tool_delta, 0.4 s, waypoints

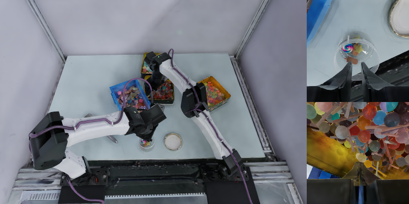R -26 821 564, -21 98 -1, 74 15 -65, 0. L -23 767 299, 20 92 34, 88 -1 -47, 13. Camera 859, 0 85 53, 100 -1 0

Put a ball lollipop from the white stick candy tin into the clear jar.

R501505500497501499500 L513476437494509486499
